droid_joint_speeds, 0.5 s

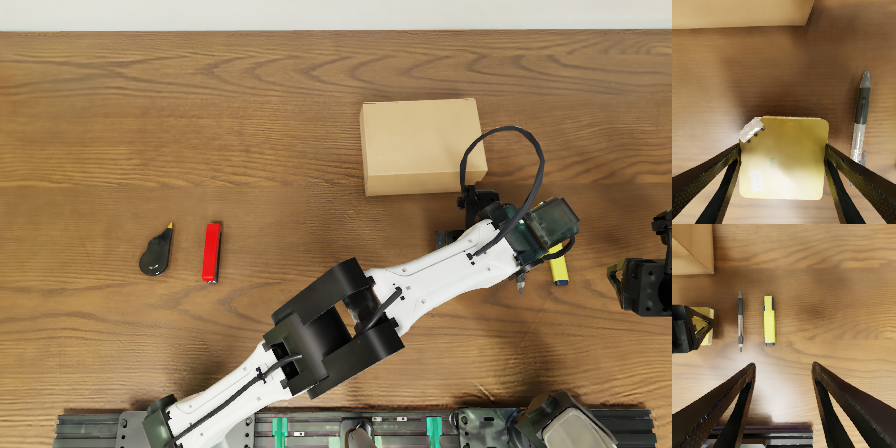R joints -46 67 49 -53 -20 -44, 215 -388 152, 45 1 -89, 1 -100 -1, 54. L joints -63 142 120 -58 -13 -60, 278 -191 35, 28 -5 -96, -2 -100 4, 79. Camera 66 34 789, 33 -1 -94, -1 -100 0

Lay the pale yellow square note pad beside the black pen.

[0.00, 0.00, 0.00, 0.00, 0.00, 0.00, 0.39, 0.00, 0.00, -0.01, 0.00, 0.00, 0.00, 0.00]
